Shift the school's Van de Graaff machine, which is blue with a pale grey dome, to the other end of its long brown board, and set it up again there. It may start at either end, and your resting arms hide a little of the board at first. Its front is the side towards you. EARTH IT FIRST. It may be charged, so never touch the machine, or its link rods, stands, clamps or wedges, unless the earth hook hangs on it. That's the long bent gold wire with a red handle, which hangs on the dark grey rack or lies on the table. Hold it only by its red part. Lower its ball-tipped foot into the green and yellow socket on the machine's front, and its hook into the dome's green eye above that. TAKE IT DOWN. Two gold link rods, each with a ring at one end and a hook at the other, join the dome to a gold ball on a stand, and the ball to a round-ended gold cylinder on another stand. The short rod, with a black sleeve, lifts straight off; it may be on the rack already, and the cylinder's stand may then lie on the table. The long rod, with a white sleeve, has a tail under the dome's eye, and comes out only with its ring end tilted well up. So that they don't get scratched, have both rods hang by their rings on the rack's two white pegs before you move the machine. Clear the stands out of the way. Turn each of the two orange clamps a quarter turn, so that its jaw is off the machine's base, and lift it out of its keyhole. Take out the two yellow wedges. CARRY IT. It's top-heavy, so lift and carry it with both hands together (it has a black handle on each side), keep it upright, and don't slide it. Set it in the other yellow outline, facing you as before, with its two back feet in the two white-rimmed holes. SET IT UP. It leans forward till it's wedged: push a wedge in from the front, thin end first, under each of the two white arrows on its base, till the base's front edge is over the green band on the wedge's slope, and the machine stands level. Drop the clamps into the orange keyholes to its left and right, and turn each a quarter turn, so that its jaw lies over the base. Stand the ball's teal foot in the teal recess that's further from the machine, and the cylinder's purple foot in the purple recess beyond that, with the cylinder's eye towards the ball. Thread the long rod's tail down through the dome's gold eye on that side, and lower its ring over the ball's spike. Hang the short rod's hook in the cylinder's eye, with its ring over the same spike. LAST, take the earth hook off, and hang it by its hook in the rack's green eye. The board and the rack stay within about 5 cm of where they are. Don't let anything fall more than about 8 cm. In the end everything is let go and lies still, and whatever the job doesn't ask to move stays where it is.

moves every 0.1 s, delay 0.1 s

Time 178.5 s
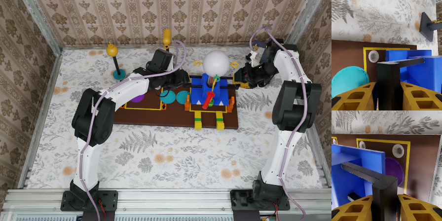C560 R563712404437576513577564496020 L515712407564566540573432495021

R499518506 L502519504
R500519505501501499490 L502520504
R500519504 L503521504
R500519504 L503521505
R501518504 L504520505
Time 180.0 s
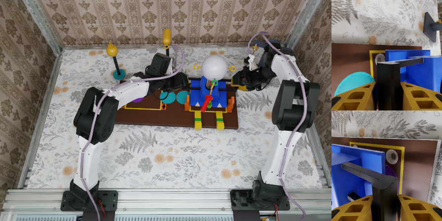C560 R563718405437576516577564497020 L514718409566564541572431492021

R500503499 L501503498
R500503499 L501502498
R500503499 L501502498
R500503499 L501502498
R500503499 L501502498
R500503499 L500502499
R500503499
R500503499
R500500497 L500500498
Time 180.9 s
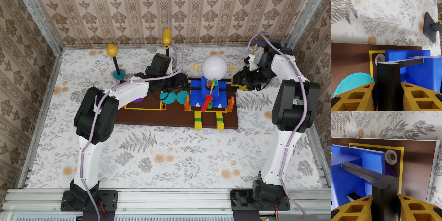C560 R563718405438577516577564497020 L514718409566563540571430493021

R501498495501499500490 L500498495500499500490
R501501495500499500490 L499501496
R500503496499499500490 L499502498
R499500499 L499499501501499501490
L499497502
L499497502
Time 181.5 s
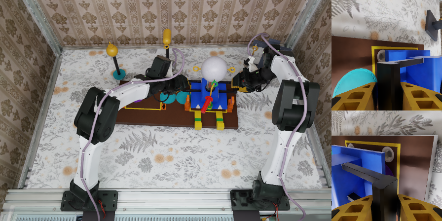C560 R564720404438577514578563495020 L515720407566564539571430495021

L499497502
L499497502
L499497502
L499497502
L499497502
L499497502
L499497502
L500497501
L500497501
L499497501
L499497501
L499497501
L499497501
L499497501
L499497501
L499498501
L499498501
L498498501
L499498501
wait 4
R499503501 L499503500
R499507502 L498506501
R499509502 L498509501
R499512502 L499512500
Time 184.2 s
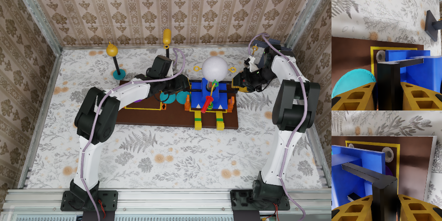C560 R564720404438577515577563496020 L515720407566564540571430495021

R499514503 L500514500
R500515503501500499490 L500516501501501500490
R500513504503500499490 L501517501502501499490
R501510505506500498490 L502519501504501498490
R502510503504500497490 L502519499503501497490
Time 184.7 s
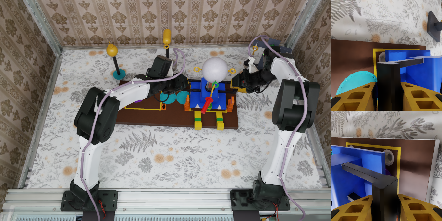C560 R563722405436575517576565497020 L514721408564565541573432493021

R503509502503500497490 L503517499502501497490
R503507501502500496490 L503514499502501497490
R502509499501501497490 L503515498502501497490
R502511497500501497490 L502516498501501497490
R501510497500501497490 L502515498500501497490
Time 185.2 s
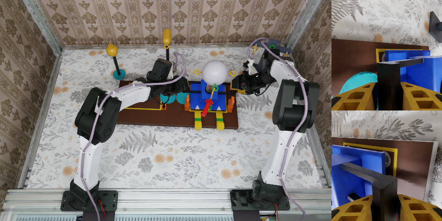C560 R563724405435574518575566500020 L514723408564564544573432492021

R501510497499501497490 L502514497500501497490
R501509498498501497490 L501515497499501497490
R500509498498501497490 L501514497499501497490
R500509498498501497490 L501514497499501497490
R500509498498501497490 L501513498
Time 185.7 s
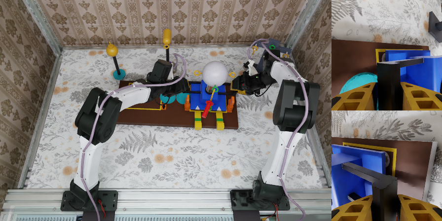C560 R563724405435574519575566501020 L515723408564562544573432490021

R500508499498501497490 L500511499
R500507499498501497490 L500510499
R500507499498501497490 L500510499
R500507499498501497490 L500510499
R500507498498501497490 L500509498
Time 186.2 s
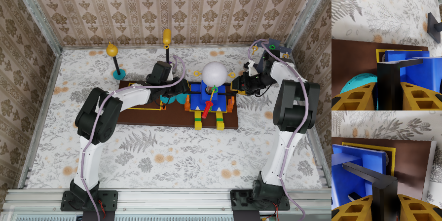C560 R564724405436574519575566500020 L515724408565561545571431490021

R500506498499500497490 L500508498
R500507498499500497490 L500508497
R500507499499499497490 L500507497
R500507498498499497490 L500507497
R500507498498499497523 L500507497498501502523
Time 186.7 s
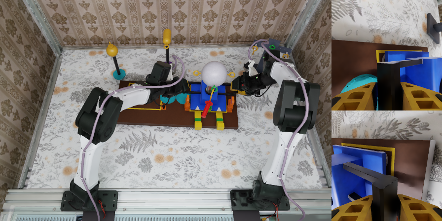C560 R564724405436574520576565499020 L515724408566560545571430490021

R500506499499499497523 L500507497498501502523
R501506499499499497520 L499507497498501502520
R510508501499501495500 L497509493497502504500
R514507502499502495500 L497507493498502505500
R513507501499502495500 L496507493498502505500
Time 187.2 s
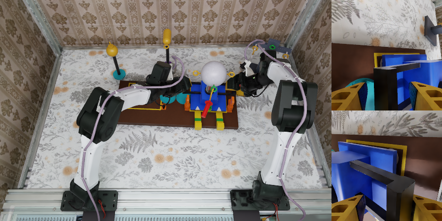C560 R560724404434573518574567501043 L516724409567558546569428491043

R511507501499502495500 L496507493498502505500
R511506501499502496500 L497506494498502504500
R509505501499501497500 L498504496498501503500
R511493497 L493489492500501501500
R512481493500499499500 L488476489
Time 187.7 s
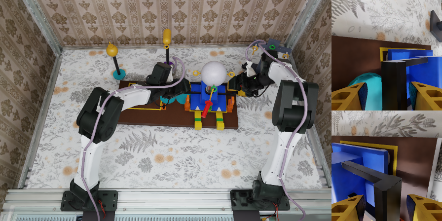C560 R562725404437575518577564499043 L515727407566562543571430491043

R514473491 L483470487
R514469491 L480463487503500498500
R518464496505498499500 L477461489505498498500
R521458500509498497500 L474462491505496499500
R518456497518500492500 L475462481509491502500
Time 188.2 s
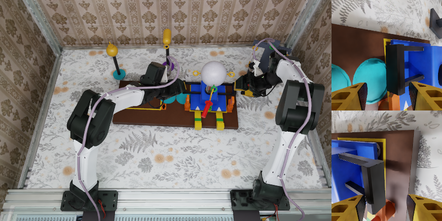C560 R569722402438576517577564497043 L508721403564563543573432492043

R514457490525501488500 L476460472514485505500
R505457481529501486500 L485465459519480508500
R503459483533501485500 L498467455524477508500
R503463485533502485500 L508476455525476508500
R503467484532502485500 L508484459525474508500
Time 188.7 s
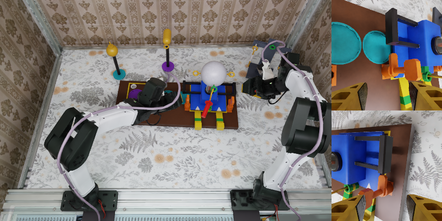C560 R573711392447578534584554508043 L504716383551564557582443491043

R504467485532502485500 L508495463524474508500
R503466485532502484500 L508503463524475508500
R503465484532502484500 L520510465522479507500
R502465483532502484500 L530521465520482507500
R501465482532501484500 L533526475516485506500
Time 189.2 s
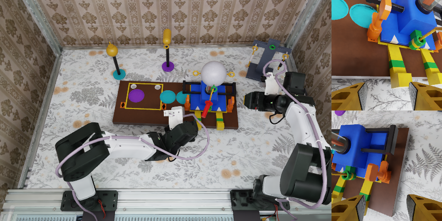C560 R573704379461572558592535518043 L516723360532556576592461490043

R500466481531501484500 L534518484514488501500
R499466480531500484500 L519503498511489497500
R498467479530500485500 L503494505509489496500
R496469482528499487500 L496488508507491496500
R496472485525499488500 L497487507506492496500
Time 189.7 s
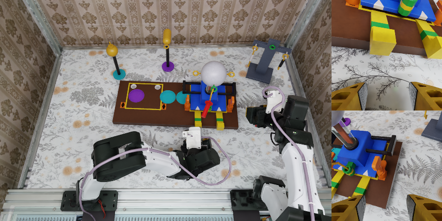C560 R573697366473557578596514523043 L527733352524551583595470491043

R497477494519499491500 L498489507505493496500
R498481501514499494500 L498490506504494496500
R499483505511499496500 L497493504504495498500
R499486506509499497500 L498496503502497499500
R498486506509499497500 L499497502
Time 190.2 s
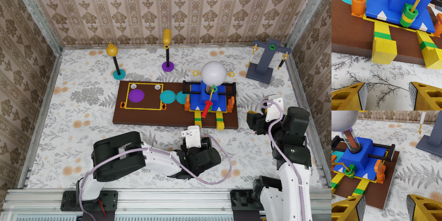C560 R573694362476548584597505524043 L526730354521547586594467495043

R498486506509499497500
R499486505508499497500
R500488504507499498500
R500491503505500498500
R500494501503500499500
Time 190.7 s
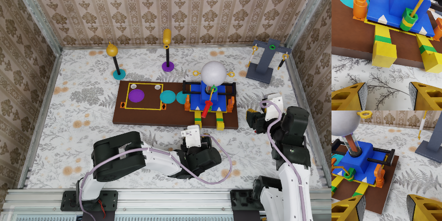C560 R572692363477545586597502525043 L526730354521546586594466495043

R500497500
hold
hold
hold
L501500503500501500466
L502498506500502500466
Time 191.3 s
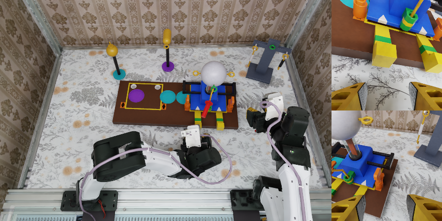C560 R572691363477543587597501525043 L526730354521546586594466495035

L504496509500503500483
L504496510500504499500
L505496512500503498500
L505496512499503498500
L505497512499503498500
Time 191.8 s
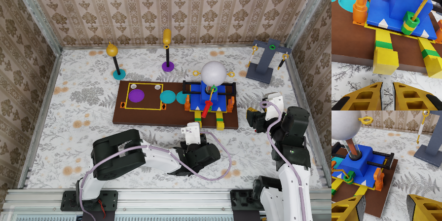C560 R572691363477543587597501525043 L526729357520546586595468495009

L505498509499503498500
L507497509500503497500
L507497510500503497500
L507496510500502497500
L507497512500502497500
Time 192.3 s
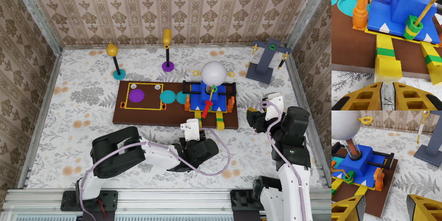C560 R572691363477543587597501525043 L525729361521547586595468494009

L507498512500502498500
L507499511500502498500
L507500512500502498500
L507499513500502498500
L507499511500503497500
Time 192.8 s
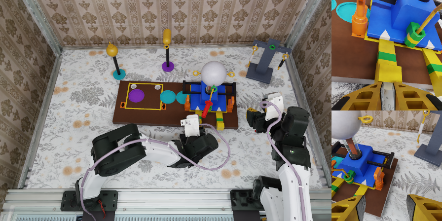C560 R572691363477543587597501525043 L525729365520547586595469495009

L507498512500503497500
L507498513500502497500
L506498515501501497500
L505498518501500497500
L502499520501500497500
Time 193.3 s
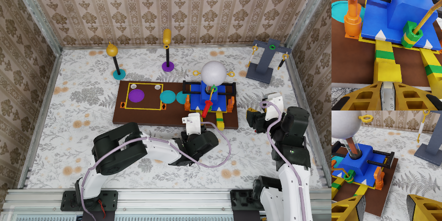C560 R572691363477543587597501525043 L527730366522548585595469493009

L502499521501500496500
L501499520501499497500
L501500520502499497500
L500500519502498497500
L500499518502498497500
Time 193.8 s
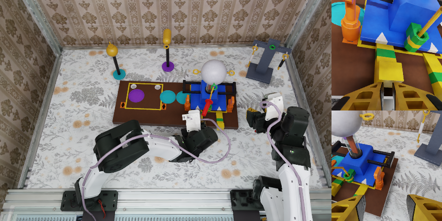C560 R572691363477543587597501525043 L527731370522548585595469493009

L500498516502498497500
L500496514502499497500
L500496512502499497500
L500496512502499497500
L500496512502499496500
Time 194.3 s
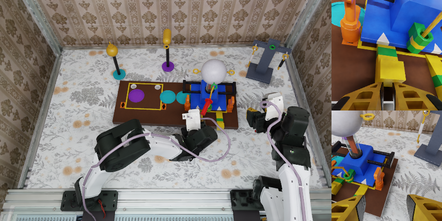C560 R572691363477543587597501525043 L527731371522548585595469493009

L500495511502499497500
L500496507501499497500
L501496503
L501496501
L501496501
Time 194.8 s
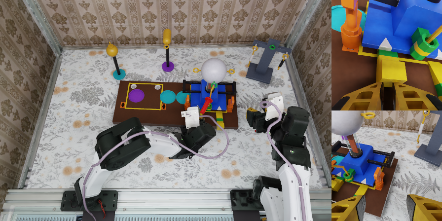C560 R572691363477543587597501525043 L527731374522547585594467494009

L502496501
L501496501
L501496501
L501497501
L501497501
L501497500
L501498500
L501498500
L501498500
L501498500
L501498500
L501498500
L500498500
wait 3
R512496498500504500500 L498493492501499499500
R524493495500509500500 L495488484501498499500
R536491493500513500500 L493488478
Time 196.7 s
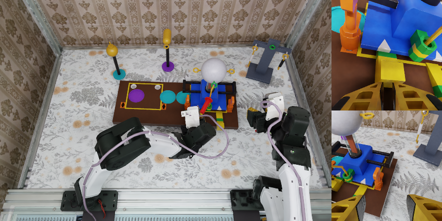C560 R574690363479543588597501522043 L527731374522546586594466494009

R539493492500514501500 L492490473
R529497494499510501500 L491496472499501503500
R528497494499510501500 L487506469497501508500
R530494495500511501500 L481513468496501511500
R529494495500511501500 L479515469496501512500
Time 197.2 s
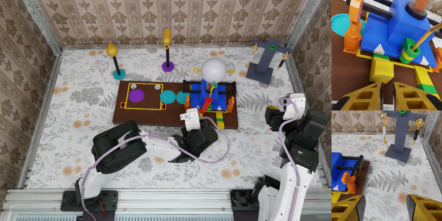C560 R590686361500541591600499500043 L527725370521542588592461497009

R531496496499511501500 L477514466496501516500
R534497496499512502500 L478513464495501518500
R531498496499511502500 L479512466495502518500
R528499496499510502500 L486516466496502524500
R526499497500509502500 L493519467496502529500
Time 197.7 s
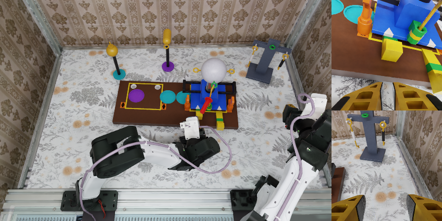C560 R605683359518542589598500481043 L524728361516546588595470498009

R519500498500507502500 L510515471497502529500
R511500500500503501500 L518520474497503531500
R504498502 L505527479497502529500
R503498501 L501526484497502526500
R503499501 L501523488498502523500
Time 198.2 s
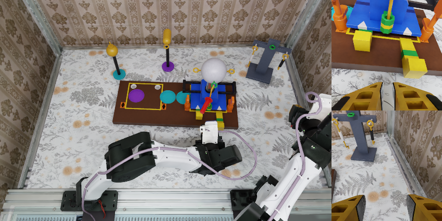C560 R610683358523543587597500475043 L537725356511547588599484497009

R503499501 L509519490498503519500
R502499502 L506519488498503517500
R501499502 L502520487498503517500
R500498502 L499522487498503517500
R500497501 L498522487498503516500
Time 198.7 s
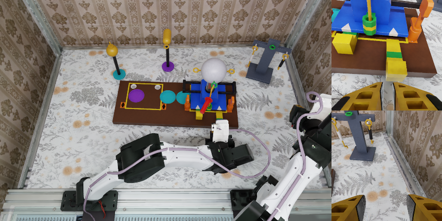C560 R610683358523544587597501474043 L545725357509547588599487497009

R500498501 L496522487497503516500
L496522486497503516500
L496522486498503515500
L495523486498503515500
L495524486498503515500
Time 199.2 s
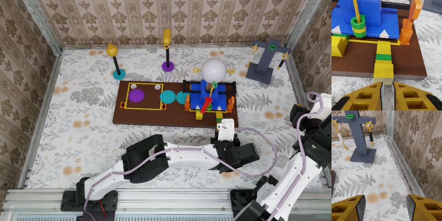C560 R610683358523542588597500475043 L549724358508547588599487497009

L494523486498503515500
L491523486497503515500
L489523485497503515500
L488523485497503515500
L489524485497503515500
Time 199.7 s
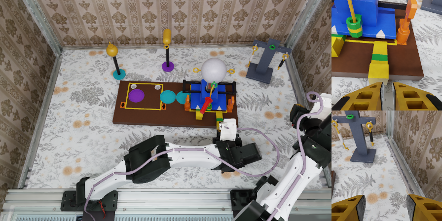C560 R610683358523542588597500475043 L551724358508546588599488497009

L489524485497503515500
L490521487498503513500
L490514491498502510500
L491507497499501507500
L492505500499500505500
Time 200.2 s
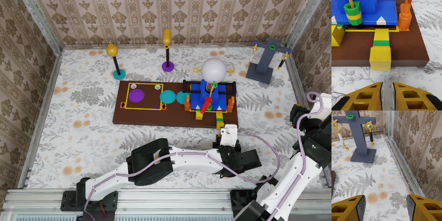C560 R610683358523542588597500475043 L550729355507548587600496495009

L494504500499500504500
L495503501
L497503501
L498502501
hold
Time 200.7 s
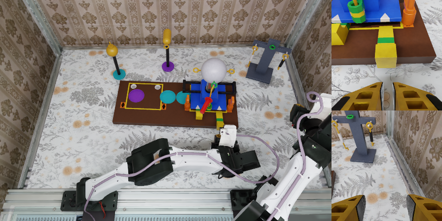C560 R610683358523542588597500475043 L548730354505549587600500495009

hold
hold
L502499500
L502499500
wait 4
L502497503
L502494506500501499500
L503492509
L503491511500502498500
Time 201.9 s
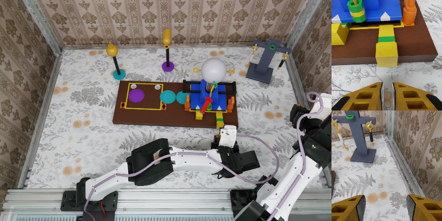C560 R610683358523542588597500475043 L548730354504549587600502494009

L504489513501501496500
L505487513501500495500
L506484513501500494500
L506483511501500493500
L506486511500500494500
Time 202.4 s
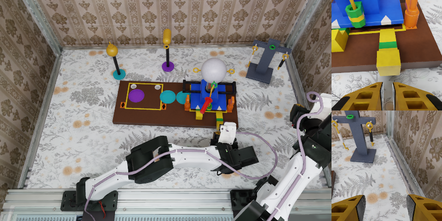C560 R610683358523542588597500475043 L547730358504549587600504493009

L506490511500500495500
L505493511500500496500
L506493510500500495500
L506493512500500495500
L507493514500500495500
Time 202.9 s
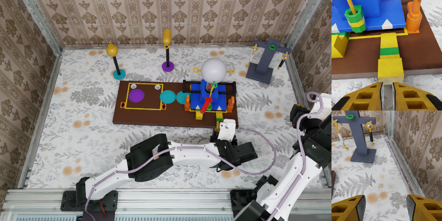C560 R610683358523542588597500475043 L547730361504550587600505493009

L507493512501500495500
L508493513501500495500
L508493514501500495500
L508493513501500495500
L508493515500500495500
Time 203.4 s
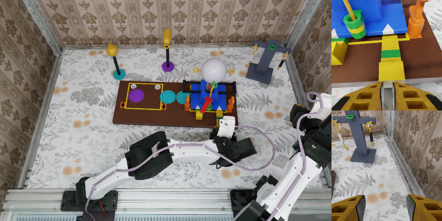C560 R610683358523542588597500475043 L547730364504550587600505493009

L509494516500500494500
L510494514501500494500
L510496514501500494500
L510498513501500495500
L510499513501500495500
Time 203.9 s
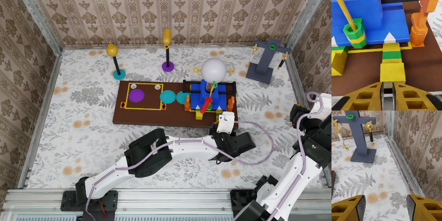C560 R610683358523542588597500475043 L547729368504550587600505493009

L509500513501500495500
L508500513500499495500
L507500514500499495500
L507499512500499495500
L506499508501500495500
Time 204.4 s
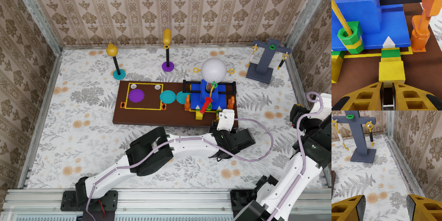C560 R610683358523542588597500475043 L547730371504550587600504493009

L507498506501500495500
L508498505501500495500
L507499504500500496500
L506499504500500496500
L506499504500500496500
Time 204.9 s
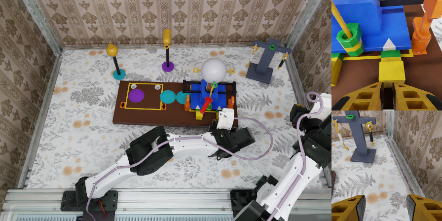C560 R610683358523542588597500475043 L548731372504550587600503493009

L504498504501500497500
L503497503
L502498501
hold
hold
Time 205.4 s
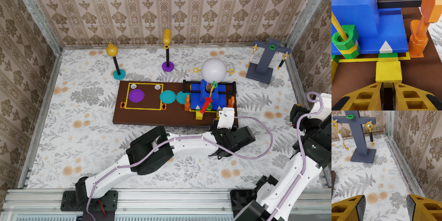C560 R610683358523542588597500475043 L549730372506549587600501493009

hold
R493507504499505500481 L500489492501499497516
R487514508497509500481 L499479484502498494516
R473522517495507501490 L493479475504498493508
R469519521497506499500 L485479468506498493500
R465517525498505499500 L473480469507499494500
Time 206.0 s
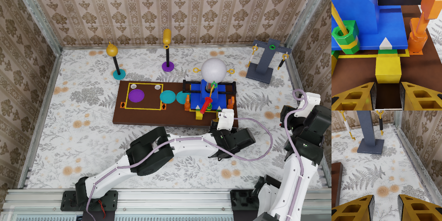C560 R600690363518550585597503478024 L548732370506549587600499494024

R463518528499504499500 L468475477509499492500
R459517531499503500500 L464473487510497490500
R456518533499502501500 L465473491511497490500
R453518532499500501500 L457477490512497491500
R451519531498498500500 L448481487512497492500
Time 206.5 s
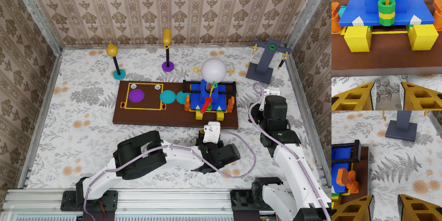C560 R577704373508560579599502488024 L534734361507544590600498493024

R457514527499498500500 L444483486512498494500
R461509526500498499500 L449482485512499495500
R478493523504501500500 L461477492512500495500
R490483519507503500500 L469474498512501495500
R499479515509504500500 L480468508512501496500
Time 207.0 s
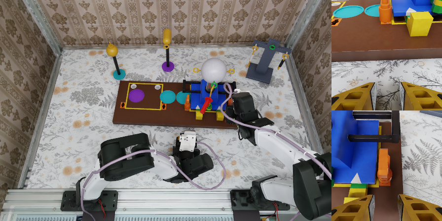C560 R560717378502570571600501497024 L513736356507535593600500493024

R500480513508504499500 L486464515512501497500
R500482511507503499500 L497459531513500498500
R500483510506503499500 L504457542513500500500
R499485509505502499500 L511456549512499499500
R499490506504501499500 L519458551511500499500
